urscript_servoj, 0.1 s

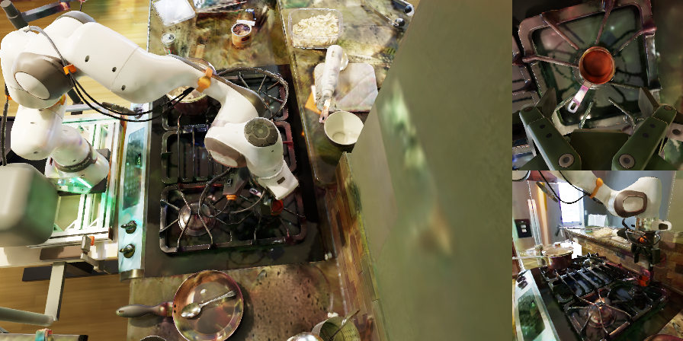R joints -3 22 -20 -101 11 126 -16, 627 -235 147, 8 -1 -100, -21 -98 -1, 88. Camera 568 -634 1110, 2 45 -89, 100 -8 -1
servoj([-0.0536, 0.3824, -0.3518, -1.7557, 0.1960, 2.2037, -0.2781])
rq_move(2)

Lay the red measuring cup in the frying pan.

servoj([-0.0741, 0.4518, -0.3320, -1.7523, 0.2364, 2.2757, -0.3495])
rq_move(0)
